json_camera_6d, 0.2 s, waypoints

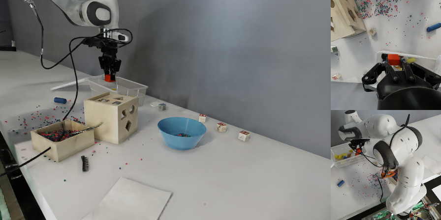R -268 -160 976, -7 93 36, -79 -27 55, 39. Camera 360, 6 -94 -33
{"arm": {"position": [-0.268, -0.160, 0.976], "rotation": [-0.609, 0.244, -0.755, -0.790, -0.269, 0.551], "gripper": 0.039}}

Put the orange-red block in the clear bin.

{"arm": {"position": [-0.274, -0.170, 1.015], "rotation": [-0.611, 0.234, -0.756, -0.789, -0.251, 0.560], "gripper": 0.000}}
